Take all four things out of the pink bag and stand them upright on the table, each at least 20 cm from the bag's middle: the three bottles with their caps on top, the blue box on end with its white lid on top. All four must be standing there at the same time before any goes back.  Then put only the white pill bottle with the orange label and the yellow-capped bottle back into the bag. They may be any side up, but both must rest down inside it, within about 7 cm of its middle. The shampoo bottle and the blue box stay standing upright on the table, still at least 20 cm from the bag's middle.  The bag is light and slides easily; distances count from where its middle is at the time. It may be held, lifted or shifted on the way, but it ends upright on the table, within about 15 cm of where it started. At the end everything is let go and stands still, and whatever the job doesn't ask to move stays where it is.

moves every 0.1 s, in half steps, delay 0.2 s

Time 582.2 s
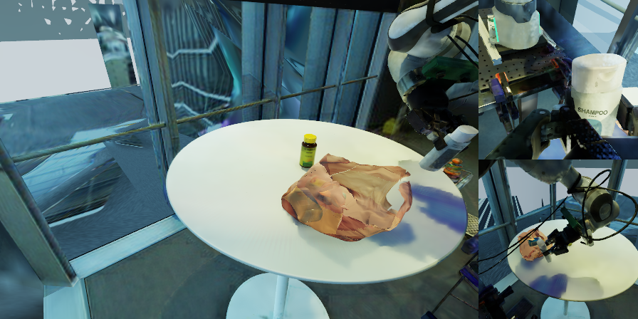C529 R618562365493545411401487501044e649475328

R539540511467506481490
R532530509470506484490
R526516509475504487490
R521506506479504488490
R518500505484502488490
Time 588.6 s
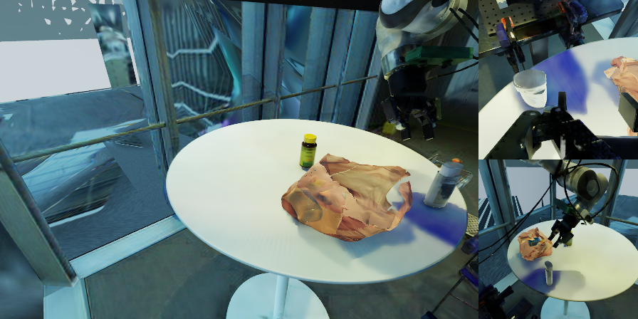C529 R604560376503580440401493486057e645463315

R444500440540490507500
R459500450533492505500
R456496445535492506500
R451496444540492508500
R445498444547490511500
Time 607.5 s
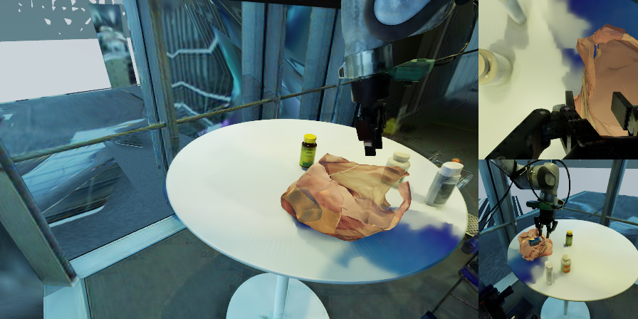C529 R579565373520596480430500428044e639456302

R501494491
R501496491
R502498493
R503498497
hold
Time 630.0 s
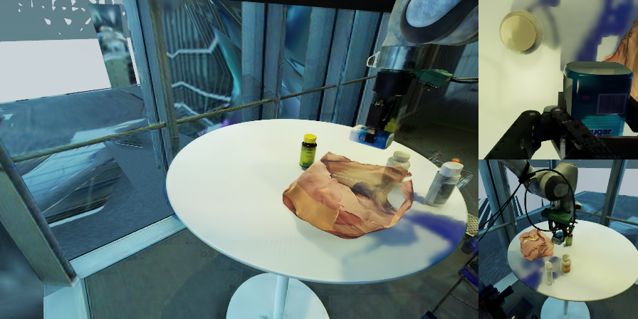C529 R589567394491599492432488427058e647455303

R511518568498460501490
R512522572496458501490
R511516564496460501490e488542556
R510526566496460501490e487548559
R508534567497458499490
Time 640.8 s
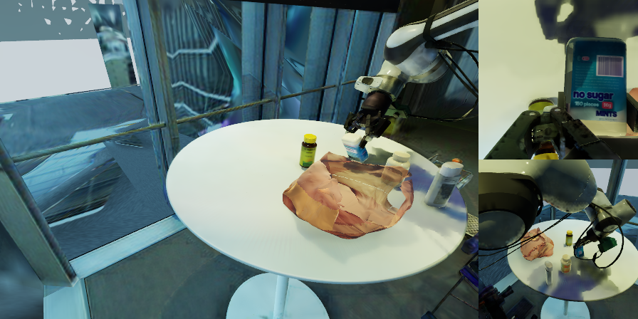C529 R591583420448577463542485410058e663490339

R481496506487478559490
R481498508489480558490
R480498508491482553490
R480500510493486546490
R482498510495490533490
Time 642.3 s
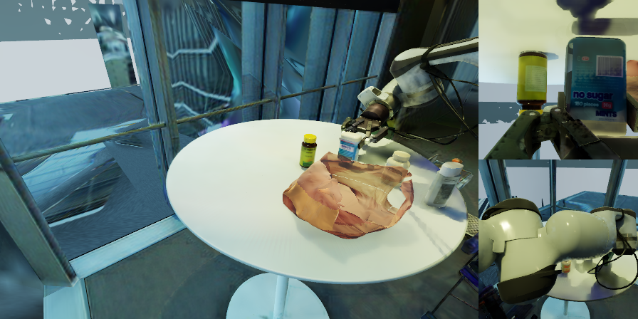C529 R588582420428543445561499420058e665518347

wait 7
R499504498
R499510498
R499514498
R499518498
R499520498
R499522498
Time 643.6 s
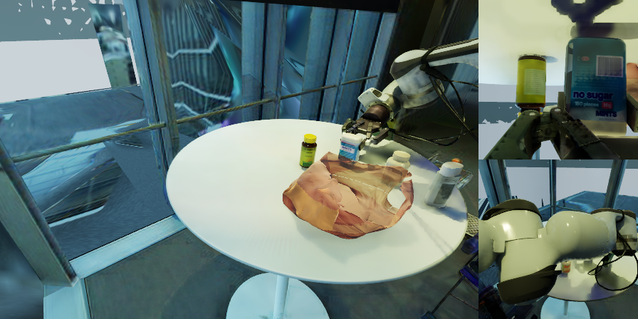C529 R589583420428543445560499420058e665518347

R498520501
R498518501
R497514503502500499524
R497512503502500499524
R497510503502500499524
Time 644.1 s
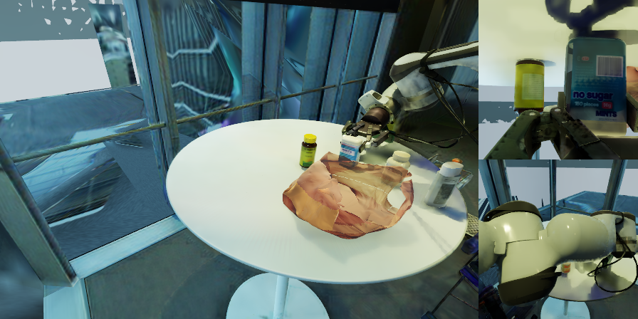C529 R589585420428543445561499420058e665519347

R497510503502502499517
R497510505502502499507
R497510505
R499508504
R499506503
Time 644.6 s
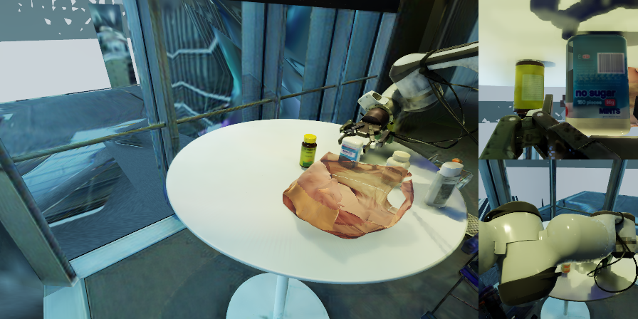C529 R589586420428543445560499420082e665519347

hold
hold
hold
hold
R509474503
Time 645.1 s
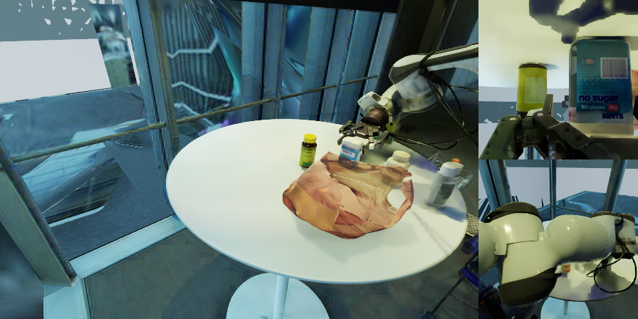C529 R589587420428543446560500420082e665519347

R518448511
R526432515504506486500
R530420516505514475500
R535414510505522463500
R539416498505526456500
R549420481504528453494
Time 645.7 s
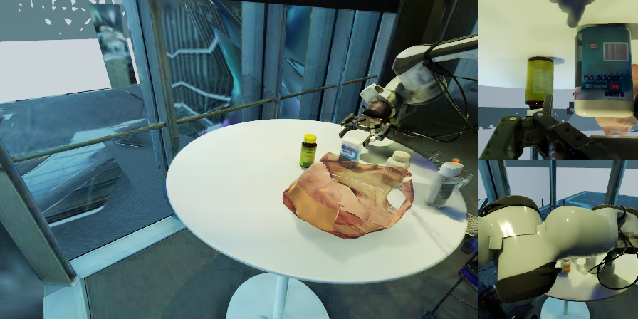C529 R590578425427550452555499416082e667511345

R559426467504530451494
R568436450501532449490
R575442437501534449494
R578452421502534451490
R579458409500536454495
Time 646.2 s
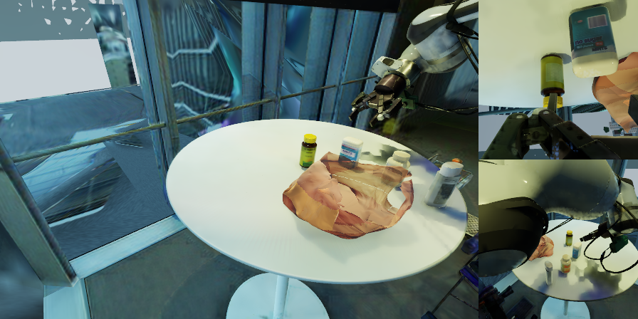C529 R597564426435568467538492408069e670487335

R563472418500528465500
R558478411501530468494
R555480408502532472494
R551482409501532477495
R553484402505534475500
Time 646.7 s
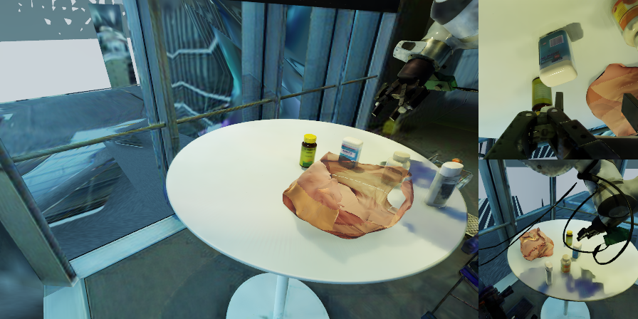C529 R608559415446582479520488403058e669465318

R550486403507534475500
R543488409507532477500
R532500419509530476500
R523508432510528478500
R514514445509526481500
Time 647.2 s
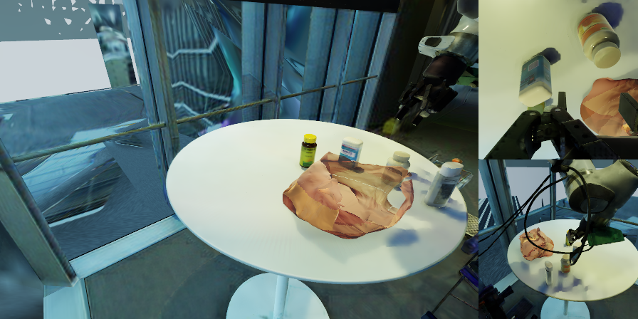C529 R616558402455589491503491400058e664453300

R507514454508522485500
R500510465505518490500
R492508475504516492500
R488508483505514494500
R484508490505512494500
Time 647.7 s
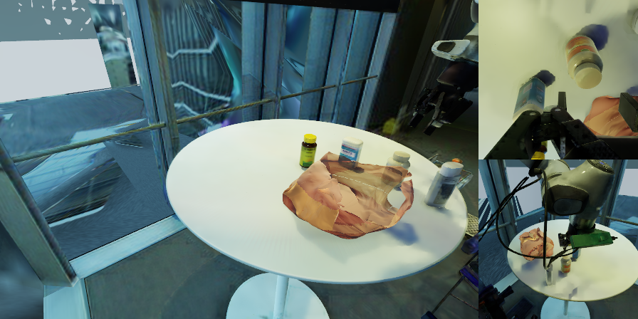C529 R620562395464593500492497400058e658449290

R481510491505512494500
R481510491503512495500
R483504493501510496500
R487500493501506496500
R490494495501504496500
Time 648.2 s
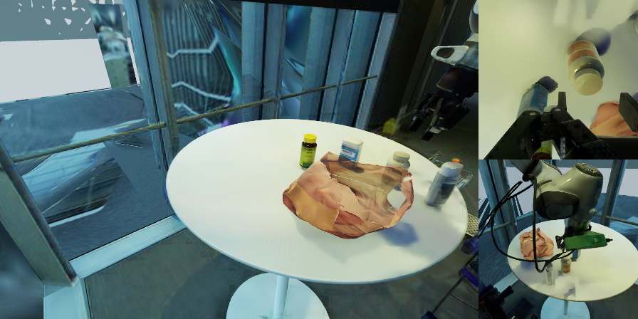C529 R619565395466594504487499401058e657448288

R490492495
R490492495
R490492495
R492494494
R495496497
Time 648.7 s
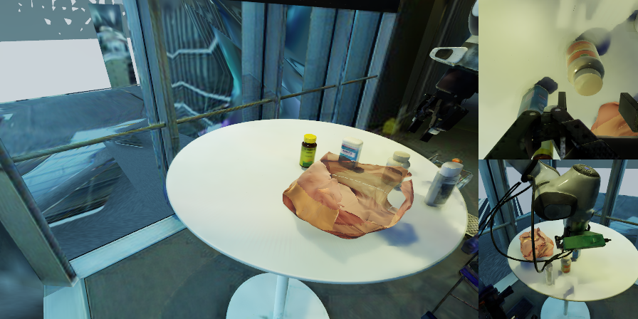C529 R618565394467594504486500401058e657448288

hold
hold
hold
hold
R497518503
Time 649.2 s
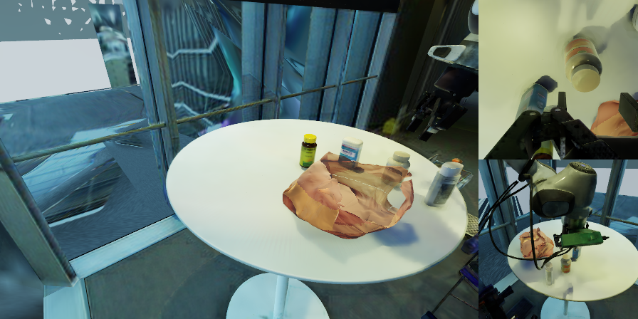C529 R617564394468595505485500401058e656448287

R493534504
R485556507499502503500
R475574508
R471576509
R469574509
R472560511
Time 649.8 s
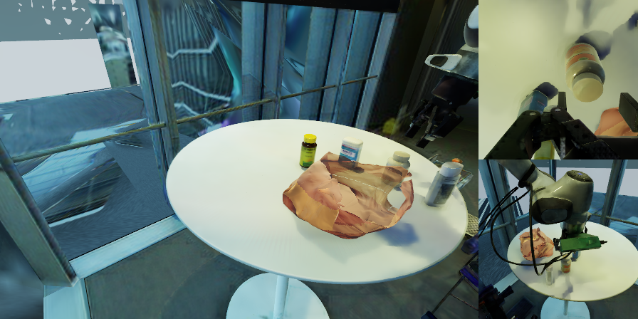C529 R616571394469595506484501401058e657449290

R474548512
R480536510
R484526509
R486518510
R488514510
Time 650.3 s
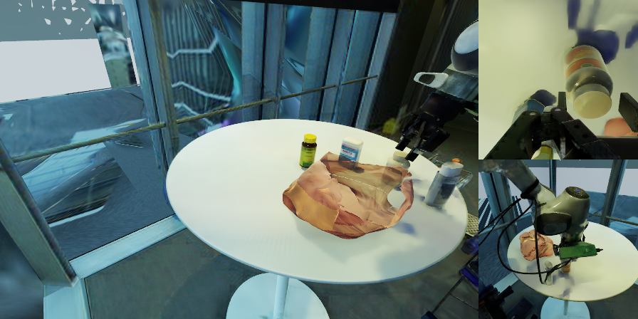C529 R613579394468595506484500401058e660451297

R490512509
R490510509
R492510509499500503460
R492508509499500503460
R494508508499500503460
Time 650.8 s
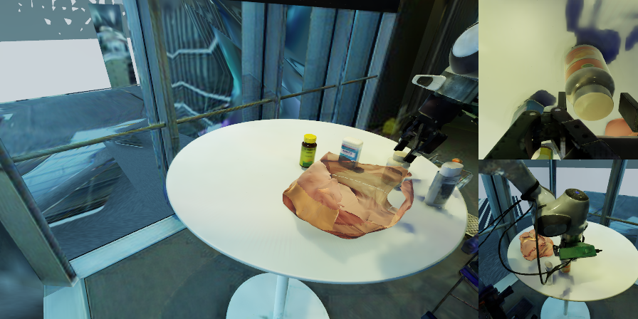C529 R613580394468595506484500401055e660452298

R495506510499500503460
R498504507498500501460
R499504503498498501460
R499504498498498501460
R501504496
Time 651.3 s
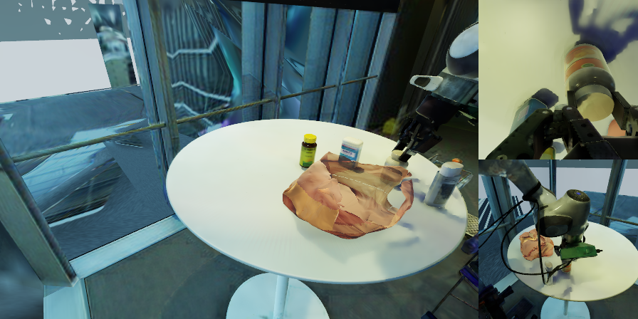C529 R612581396468594506484500401040e660452299

R501504496
R501504496
R501504496
R503492491
R505478488
R500452485498504492490
R495426485498508486490
R473394479499520475490
R451368471500528465490
R426360456501534464490
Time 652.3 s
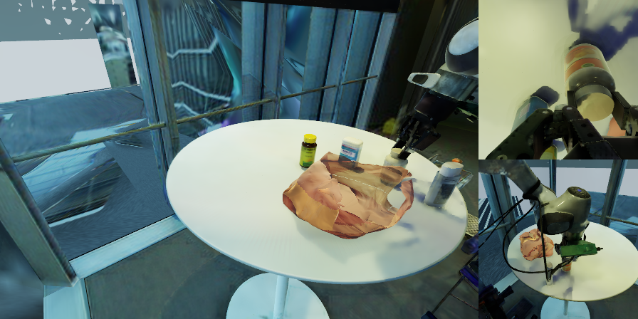C529 R610576396471596505480499402040e658451297

R411360444504536465490
R405372429506538471490
R406384420507540477490
R424408417509536487490
R443428417508530493490
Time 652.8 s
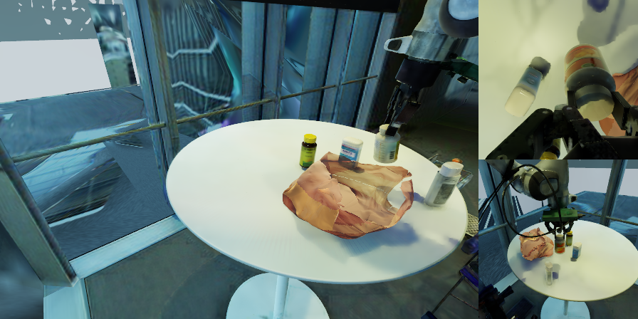C529 R591555388490599510461505408040e650447284

R458442419508526498490
R479460433506520500490
R483472424506518505490
R482480414507518508490
R474482403510518512490
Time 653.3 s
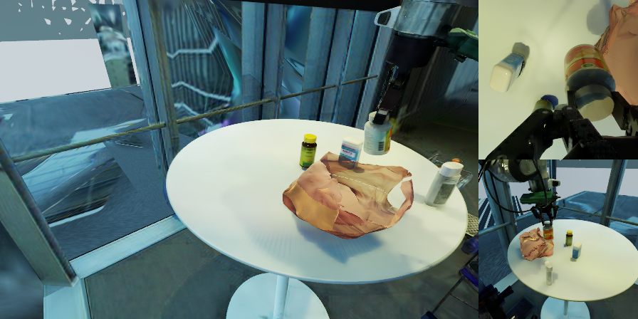C529 R579546377492599515448509415040e647446271

R482484420511514509490
R480486420512512511490
R479490427510512514490
R479494431509510516490
R484494440507510515490
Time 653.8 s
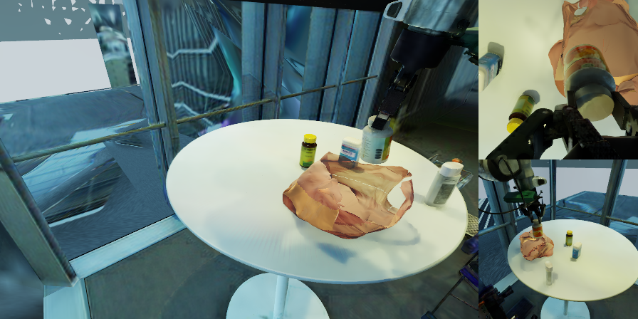C529 R571544363485597518442506419040e646446259

R491494450506508513490
R495492462505508511490
R497494470505506509490
R499494475504506507490
R499494477502504508490
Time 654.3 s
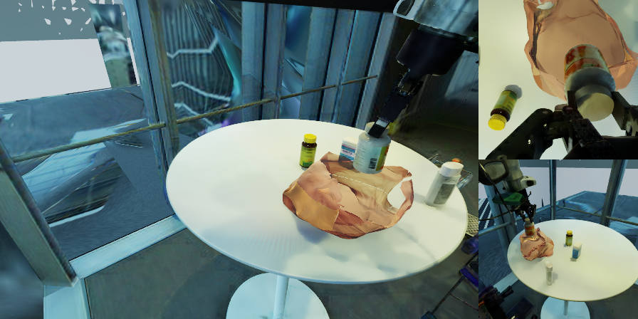C529 R565544355478596519440502420040e647447251

R500494479502504508490
R498494480502504508490
R499494482504504505490
R502494485504502505490
R507494487503504503490
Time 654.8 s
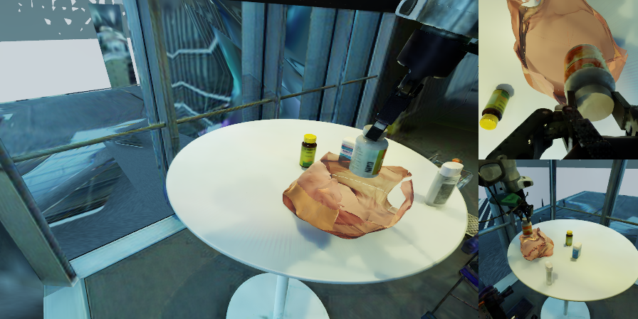C529 R562544352475595518439499421040e647447250

R510494491
R512494492
R512492492
R512492492
R513494494
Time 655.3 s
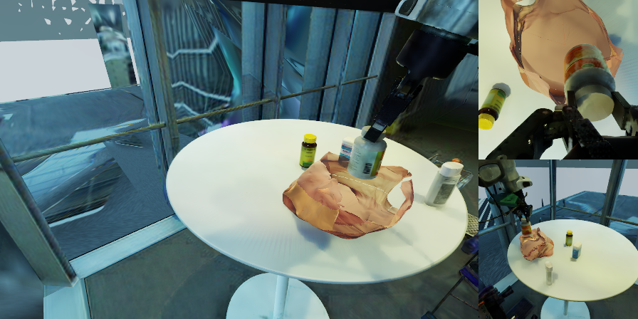C529 R562544351474595518439498421040e648447249

R509496495
R506498498
hold
hold
R496504501
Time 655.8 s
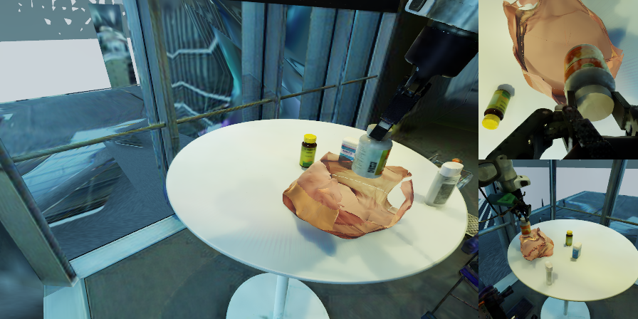C529 R564543350475595520437500423040e648448246

R496504501
R497502503
R497502503
R497502503
R497502503
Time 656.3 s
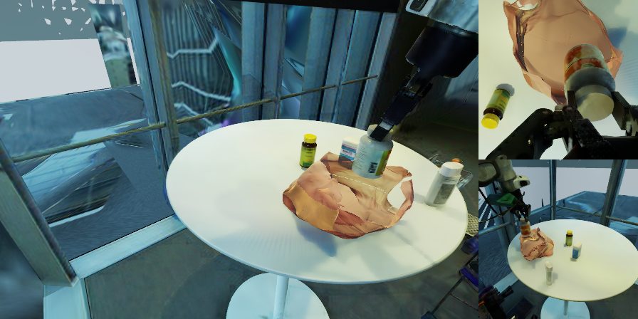C529 R564543350474595520438500422040e648448245

R497502503
R497502503
R497500503
R497498503
R496498501
R496496501
R498496501
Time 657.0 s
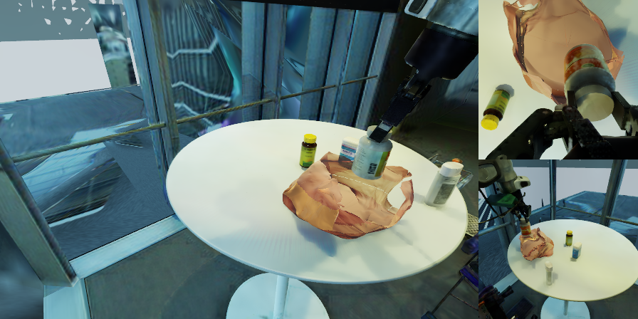C529 R564544350474595520438500422040e648448246

hold
hold
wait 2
R499526503
R495552506
R495580510
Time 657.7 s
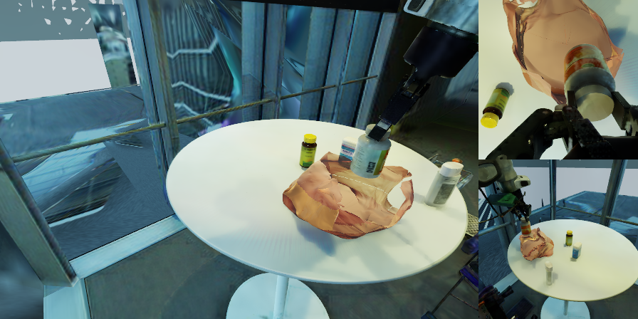C529 R563543350474595520438499422040e647448248

R495600512
R497602511502498499490
R499604509
R498604507
R497598505
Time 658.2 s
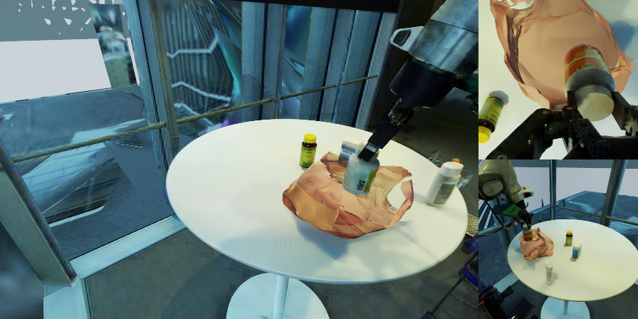C529 R562558352473594520439499421040e645447258

R497596503
R496596499
R497580497
R496564493
R495544491
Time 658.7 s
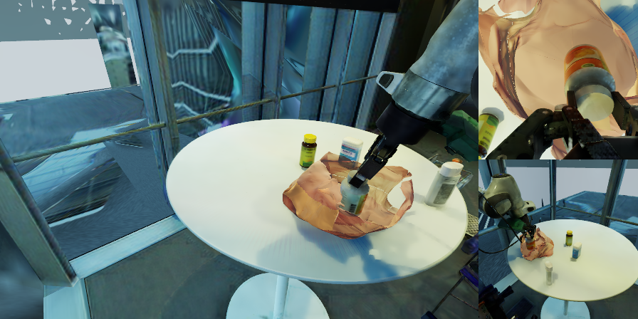C529 R562574354475595521439501421040e644447274

R495528489
R496518489
R500512492
R500508494502502499514
R503506495502502499514
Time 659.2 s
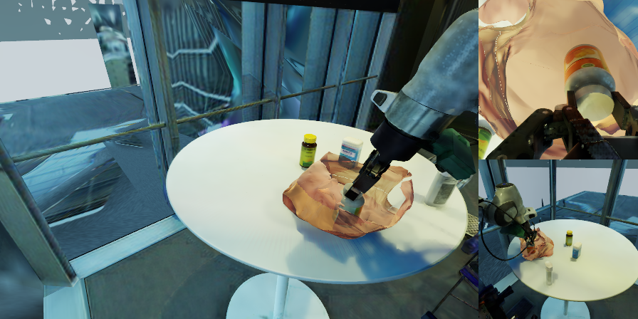C529 R561579354473594519439499421040e645448284

R502506493500502500514
R502506493499502498508
R502506493
R502506493
R501506491
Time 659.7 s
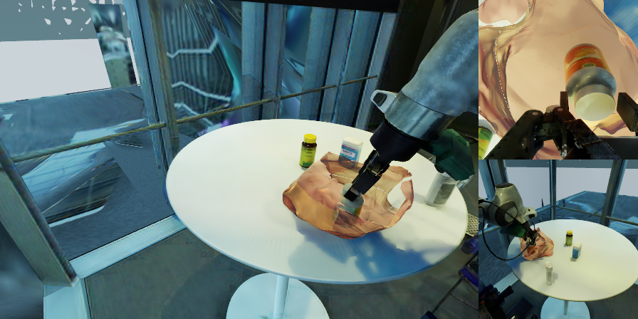C529 R561579354474594520438500421054e645448284

R502506493
R503504495
R503502497
R503502497
R505474496
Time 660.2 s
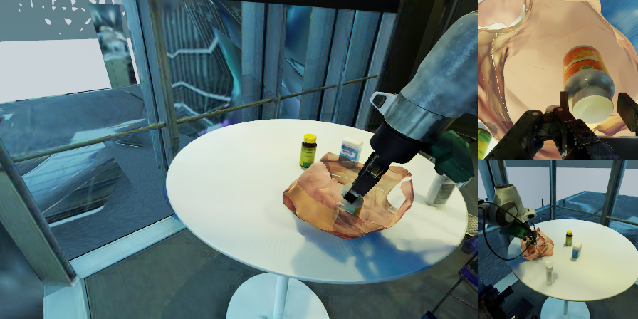C529 R561580353474595520438499421054e645448283

R507446496
R508404512502506499500
R509368529505512496500
R506374553509518495500
R502394566508522498500
